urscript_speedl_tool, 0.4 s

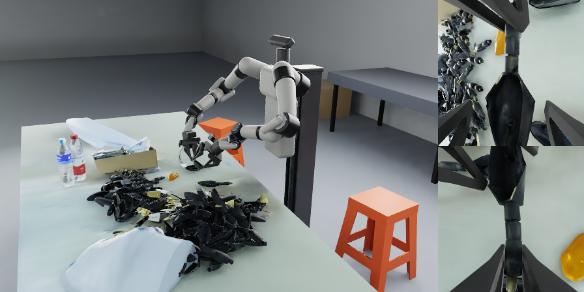R -125 741 1859, 21 77 -60, -96 6 -27, 16. L -88 727 1781, -72 67 16, 69 69 24, 69. Camera 830, 0 34 94, 100 0 0

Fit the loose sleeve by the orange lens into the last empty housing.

speedl(in_tool([-0.004, -0.027, 0.014, -0.10, 0.11, 0.43]), a=5) # right
rq_move(255) # right
speedl(in_tool([-0.040, 0.000, -0.097, 0.00, 0.00, 0.00]), a=5) # left
rq_move(56) # left
